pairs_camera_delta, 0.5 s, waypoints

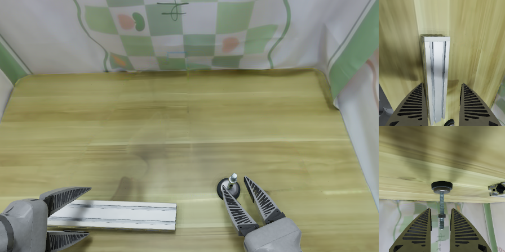R 106 139 566, -33 -56 76, -93 32 -18, 47. L -234 188 553, 35 8 93, 2 -100 8, 86. Camera 637, -1 -50 -86

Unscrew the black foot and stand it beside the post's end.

R: position x=+10 y=+1 z=-56 rotation rx=-0.4 ry=-0.1 rz=-0.1 grip=+1 | L: position x=-10 y=+0 z=-40 rotation rx=-0.8 ry=-3.8 rz=-7.7 grip=+2
